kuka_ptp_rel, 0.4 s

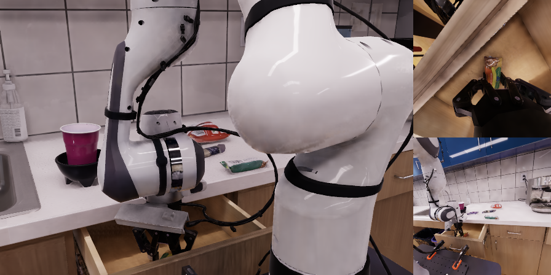R joints 10 34 2 -150 20 184 31, 381 54 53, 0 0 -100, 66 75 0, 42. Camera -309 310 568, 85 -44 -29, -46 -89 0

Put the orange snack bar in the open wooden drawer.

PTP_REL {A1 -0.21, A2 0.16, A3 0.13, A4 0.17, A5 0.01, A6 -0.06, A7 -0.05}
GRIP(57.2)
